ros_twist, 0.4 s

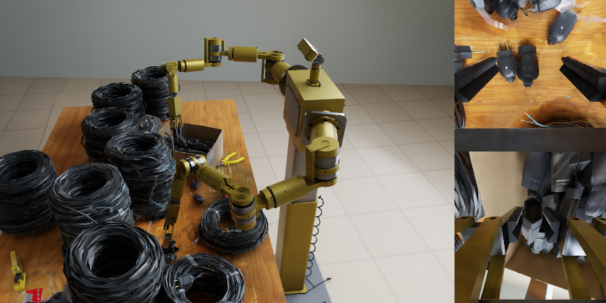R 564 -247 183, -2 37 -93, -40 -85 -33, 27. L 626 360 77, 26 0 -97, -1 -100 0, 89. Camera 492 1559 1326, -9 -82 -56, -99 11 0

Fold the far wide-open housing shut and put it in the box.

right_twist: {linear: {x: 0.000, y: 0.001, z: -0.020}, angular: {x: 0.03, y: 0.00, z: 0.00}}
right_gripper: {position: 0.000}
left_twist: {linear: {x: 0.018, y: 0.004, z: -0.021}, angular: {x: 0.02, y: 0.06, z: 0.05}}
left_gripper: {position: 0.052}
